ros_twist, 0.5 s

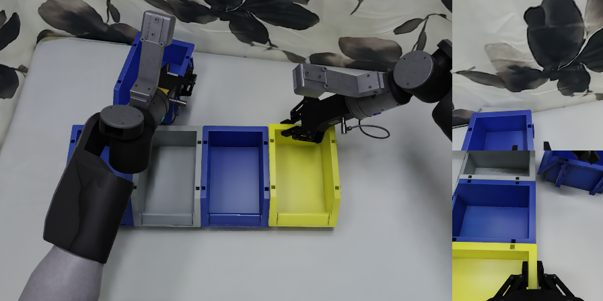R 507 -49 83, 0 68 -73, 100 -1 0, 11. L 610 158 113, 79 -19 -59, -26 -97 -3, 37. Camera 147 63 850, 38 0 -93, 1 -100 0

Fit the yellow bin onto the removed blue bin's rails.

right_twist: {linear: {x: -0.001, y: 0.000, z: -0.018}, angular: {x: -0.02, y: -0.03, z: 0.00}}
right_gripper: {position: 0.000}
left_twist: {linear: {x: 0.000, y: 0.000, z: 0.000}, angular: {x: 0.00, y: 0.00, z: 0.00}}
left_gripper: {position: 0.038}
